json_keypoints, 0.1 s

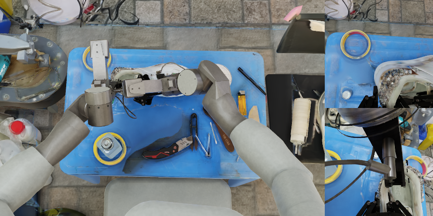R 442 112 110, 8 69 -72, 97 10 21, 10. L 469 165 121, 51 -6 -86, 4 -100 9, 15. Camera 104 20 1281, 24 0 -97, 0 -100 0
{"right": {"points": [432.3, 28.6, 195.9, 427.7, 110.4, 107.0, 456.8, 113.4, 113.2]}, "left": {"points": [408.5, 171.8, 223.9, 470.0, 147.5, 122.2, 468.7, 182.6, 119.2]}}

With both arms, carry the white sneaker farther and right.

{"right": {"points": [461.3, 16.6, 191.7, 461.6, 98.1, 103.1, 480.8, 100.9, 108.0]}, "left": {"points": [427.8, 158.1, 216.3, 492.6, 144.4, 115.7, 490.8, 164.3, 113.9]}}
